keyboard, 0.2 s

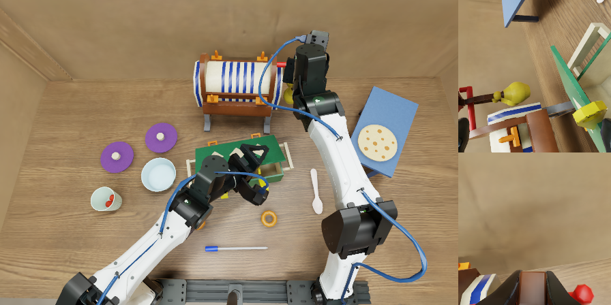R 188 573 475, 18 44 88, 98 0 -20, 16. L 57 650 205, 73 40 55, -28 92 -29, 93. Camera 869, -3 94 33, 100 3 0

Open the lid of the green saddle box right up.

R> r1 x16 L> r10 w20
